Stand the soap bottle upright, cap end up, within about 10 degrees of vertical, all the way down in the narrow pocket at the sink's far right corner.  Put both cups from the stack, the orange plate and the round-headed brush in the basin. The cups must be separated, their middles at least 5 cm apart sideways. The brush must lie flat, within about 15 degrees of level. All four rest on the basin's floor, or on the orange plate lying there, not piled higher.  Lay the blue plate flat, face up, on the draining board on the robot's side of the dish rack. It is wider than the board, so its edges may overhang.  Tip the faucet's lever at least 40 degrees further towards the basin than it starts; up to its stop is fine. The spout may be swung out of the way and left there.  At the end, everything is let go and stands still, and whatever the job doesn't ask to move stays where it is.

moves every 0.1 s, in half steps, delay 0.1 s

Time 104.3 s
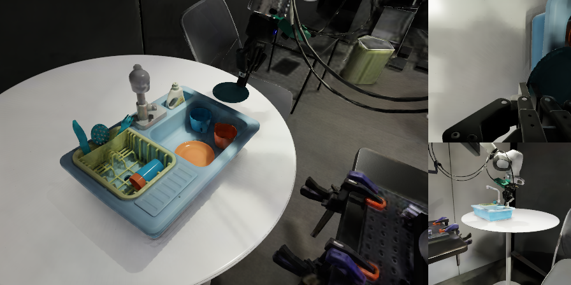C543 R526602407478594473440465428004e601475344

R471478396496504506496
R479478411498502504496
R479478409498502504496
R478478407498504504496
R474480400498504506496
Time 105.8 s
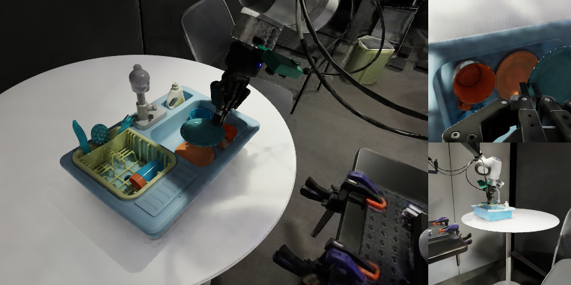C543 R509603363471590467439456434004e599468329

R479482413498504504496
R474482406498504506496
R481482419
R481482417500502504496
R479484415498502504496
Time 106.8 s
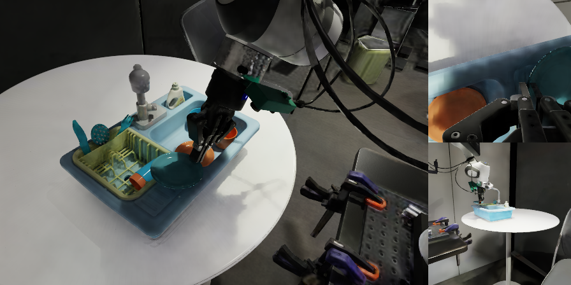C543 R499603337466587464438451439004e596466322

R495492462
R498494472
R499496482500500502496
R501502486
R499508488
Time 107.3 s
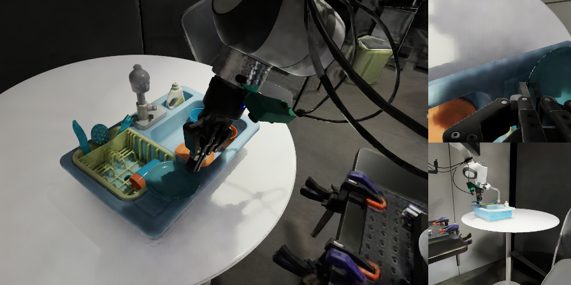C543 R498604333465587465438451439004e595467321

R499512488
R497516486
R495516486
R495514486
R493510487500496504496
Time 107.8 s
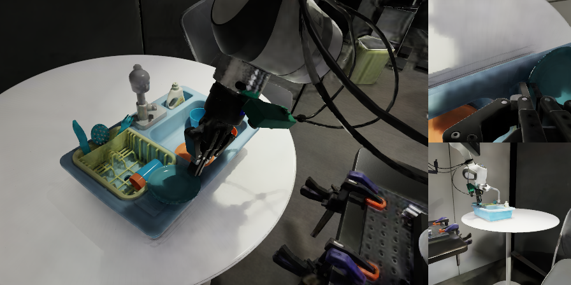C543 R499608333466587465436451440004e594468323

R493502487500494506496
R491496487500494506496
R491492489500494506496
R491490489500494506496
R491490489500494506496
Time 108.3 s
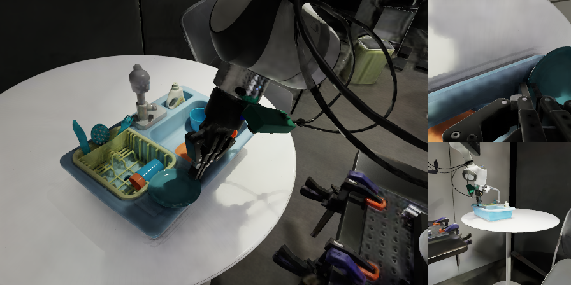C543 R499609333466587465437451440004e593468324

R491492491500496504496
R494492496
R498494502
R500496504
R500496504
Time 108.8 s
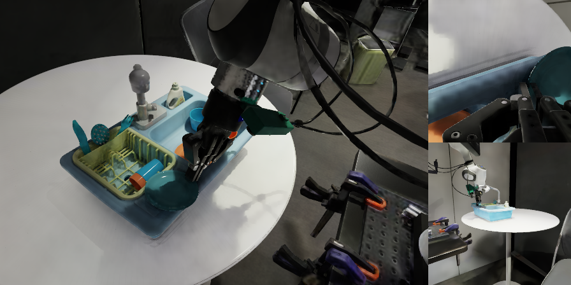C543 R498609331465587465439450439003e593468323

hold
hold
hold
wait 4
R502498498500500500515
R502498500500500500515
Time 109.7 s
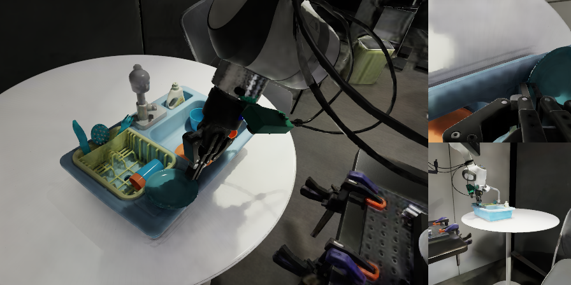C543 R498609332464587465439450439004e593468323

R502498500500500500513
R502500498500500500505
R502500498
hold
hold
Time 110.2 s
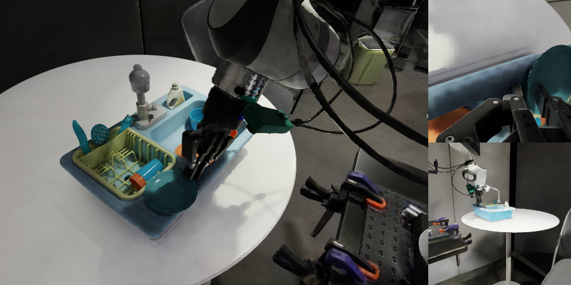C543 R498608332464586465439450439017e594467322

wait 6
R504500500
R506452504
R509406507
R499392508500508496500
R493396509503516492500
R478426500505528484500
R463456491502536478500
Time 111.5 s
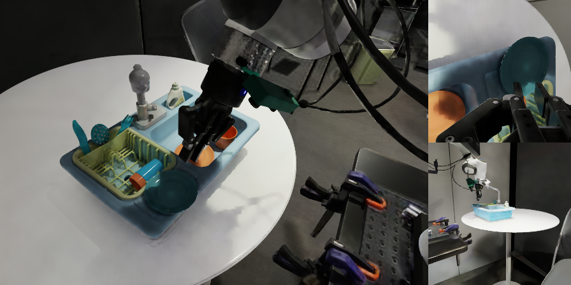C543 R495593332463587466436450442017e599464315

R444478482502544474500
R424490482502550474500
R409494487504554476500
R399500490502556478500
R395506494502558480500
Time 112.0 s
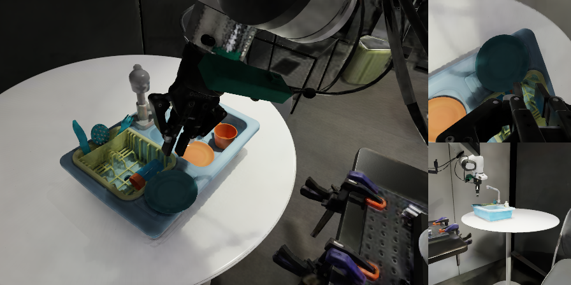C543 R487587326471593477415464462017e599463311

R394510499502558480500
R392512503502558480500
R394512505500556478500
R399510512500556476500
R399510522500556474500
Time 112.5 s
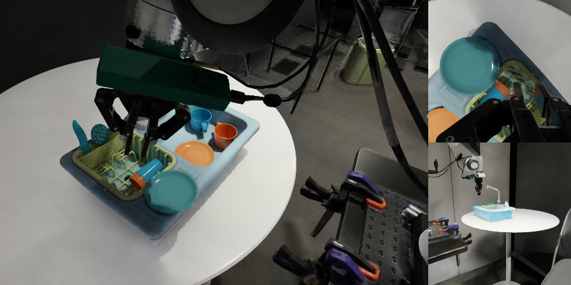C543 R472585323477597488403476492017e590467314

R405510544502556474500
R411512561502554476500
R418520583502552476500
R426530596504548478500
R437534589504540480500
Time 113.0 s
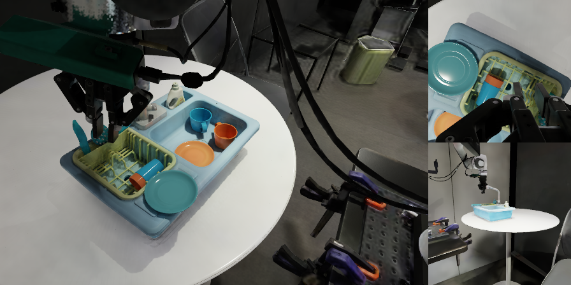C543 R461582331488599492403490523017e579475317

R439546589505538482500
R441552585505538482500
R442554581507536481500
R451548562507526485500
R456548554507522487500
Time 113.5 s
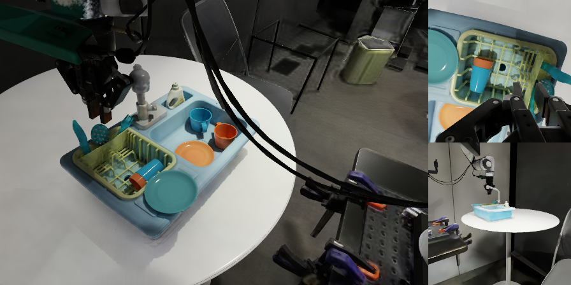C543 R455586344497600494409500542017e569484321

R462546547507520489500
R466544547507520489500
R470542545507518489500
R471540542507516489500
R475540538507514491500
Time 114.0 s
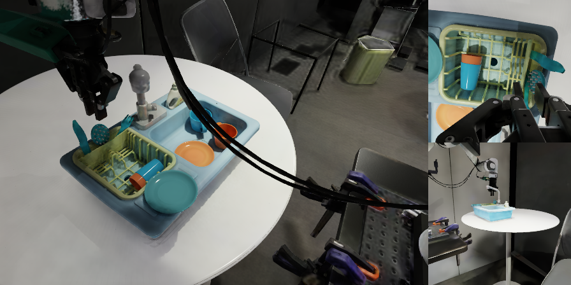C543 R451589350501600494414504550017e563492323

R477538536507514491500
R479538534507512493500
R481538534507512493500
R482536530507510493500
R486532525507508493500
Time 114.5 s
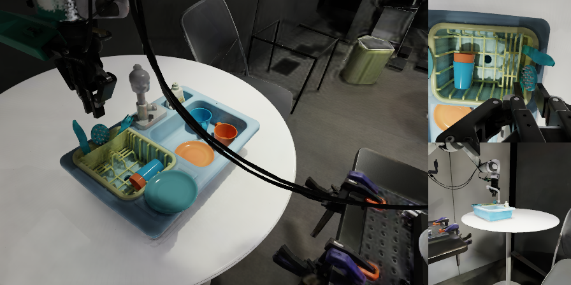C543 R449591353502600493416506555017e560497325

R488530521507506493500
R489528517508506495500
R491528517508506495500
R493528517508506495500
R495526514508504495500
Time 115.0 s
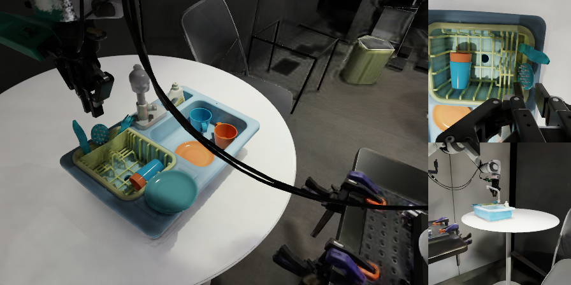C543 R448592354504600495418506556017e558500325

R495520508
R496510504
hold
R502494502
R504492502
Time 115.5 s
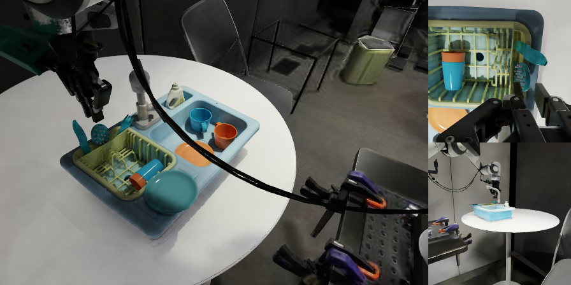C543 R447595356505600497418506558017e557503325

R504496500
R506498498
R506498498
R506498498
R506498498
R506498498
R506498498
R506498498
R506498498
R504498498
hold
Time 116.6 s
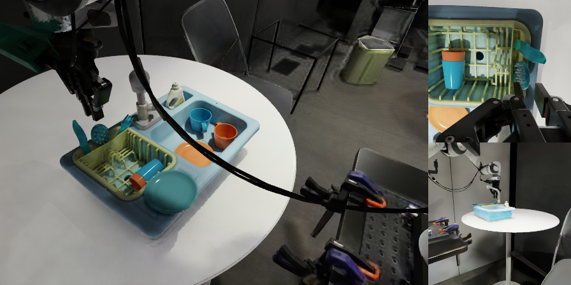C543 R448594356505600497418506558017e557503325

hold
hold
R500520498498500502517
R502534498498500502517
R500544496498500502514
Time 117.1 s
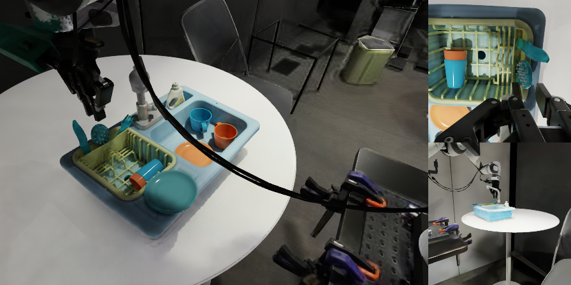C543 R449596355507600497419507558031e557503325

R496544496500500504505
R490534497
R486530499
R484526501
R482526501
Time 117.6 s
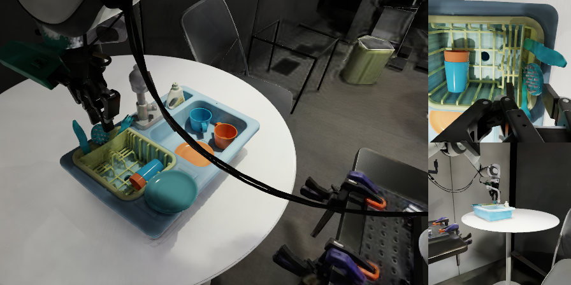C543 R450601355507600497419508557033e557503325

R484530501
R484536501
R486540501
R486538501
R482528501
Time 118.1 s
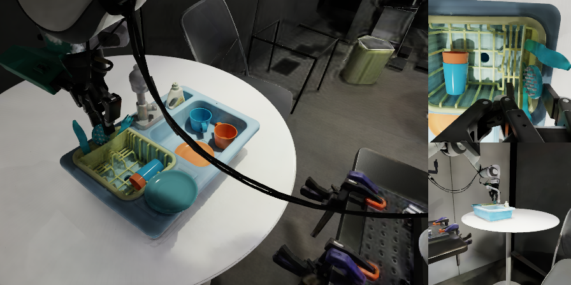C543 R451603354507600497418508557033e557503325

R480518504
R478514504
R478512504
R478512504
R482512503
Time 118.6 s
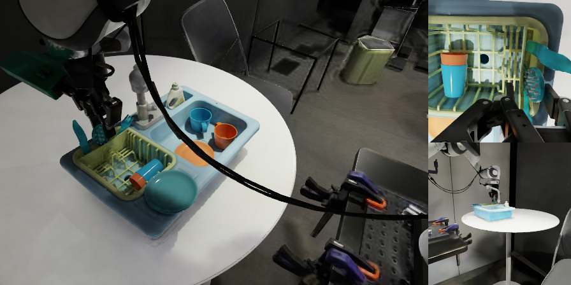C543 R450604355506600497418507557033e557503325

R486510503
R488506501
R490502501
R492498501
R496496500
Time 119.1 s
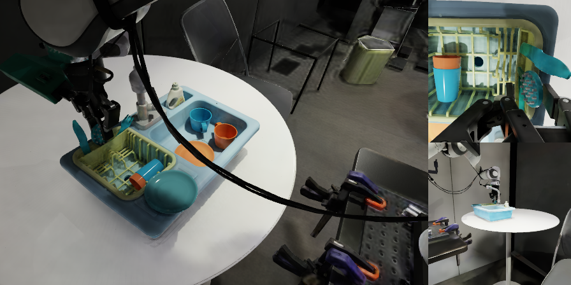C543 R449606355504600497418505558033e556504325

hold
hold
hold
R504500500
R504500500
R504500500
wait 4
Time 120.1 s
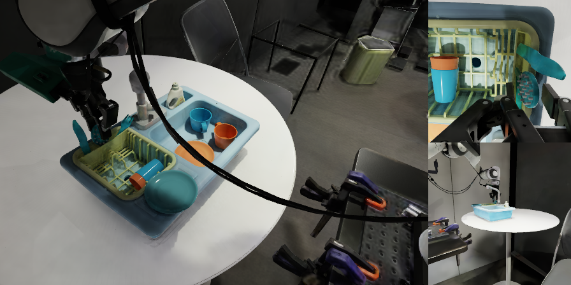C543 R448606355504600497418505557033e556505325

hold
hold
hold
R500500500500500500466
R500500500500500500466
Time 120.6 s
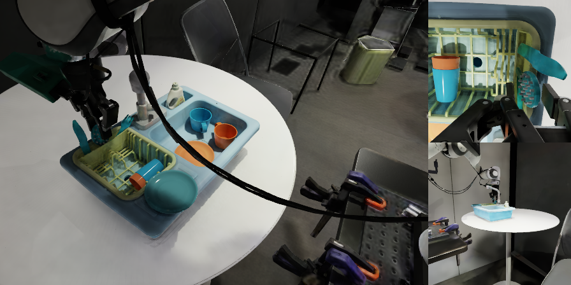C543 R448606355505600497418505558031e556505325

R500500500500500500469
R500500500500500500478
R500500500500500500487
R500502500500500500489
R500504502500500500489
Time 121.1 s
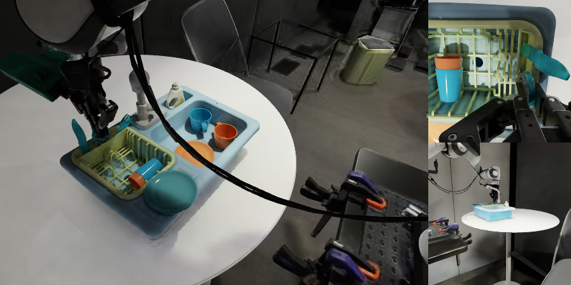C543 R449605355505600497418506558011e556505325

R500502502500500500489
R500502502
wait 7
R498454500
R498406500
R502386496
R505376492500498502490
R516402477498496502490
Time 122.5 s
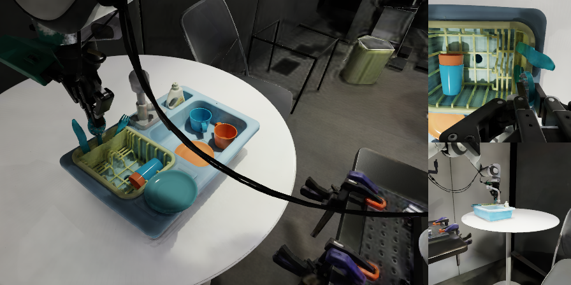C543 R447595356504600498419505558010e557503324

R523434466498494500490
R539466441496488502490
R553486417496484504490
R559492407496482506490
R566490400497478508490
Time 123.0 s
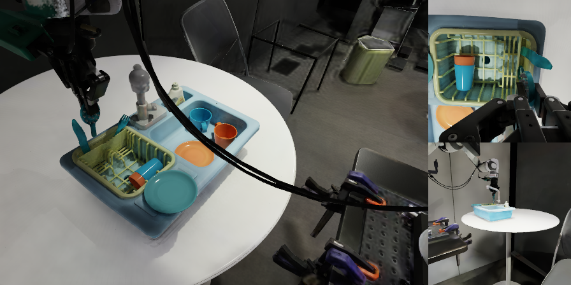C543 R449589348502600497417503555010e561494321

R572486398497478510490
R576484398497476512490
R568484418497480510490
R578486425497476512490
R585486429497472516490
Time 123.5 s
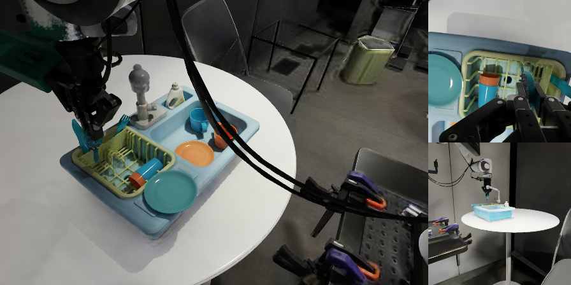C543 R456589333498600495411500546010e570483316

R593488428497468518490
R610488443496462520490
R623486460496458524490
R613484479498464522490
R616482499500464522490
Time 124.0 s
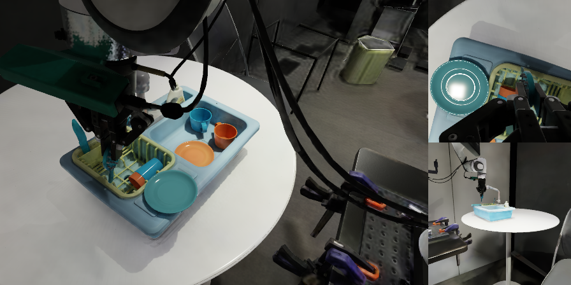C543 R469589325488599490405492529010e581473313

R617482509500460524490
R603484510500464522490
R606486518500462522490
R606488523502458524490
R590488517502464522490
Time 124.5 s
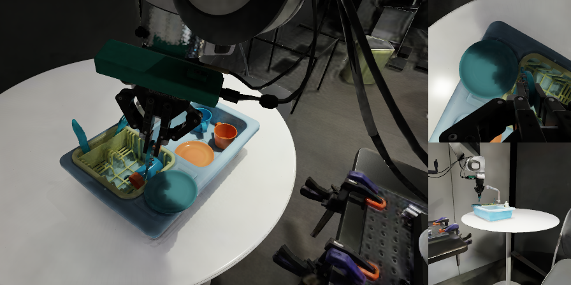C543 R484589329479596482402481510010e594465312

R586490527504462524490
R583492531504456526490
R576494542502452530490
R572498550503448532490
R561500557502448530490
